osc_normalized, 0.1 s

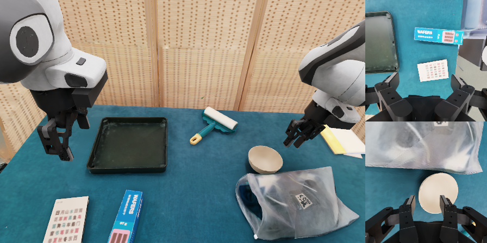R 559 -332 139, -9 30 -95, -33 89 31, 42. L 335 252 319, 2 1 -100, -100 -1 -2, 85. Camera 8 16 670, 76 3 -65, 6 -100 3

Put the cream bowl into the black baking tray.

[0.025, -0.008, -0.048, 0.005, 0.016, -0.043, 0.01, 0.000, 0.000, 0.000, 0.000, 0.000, 0.000, -1.00]
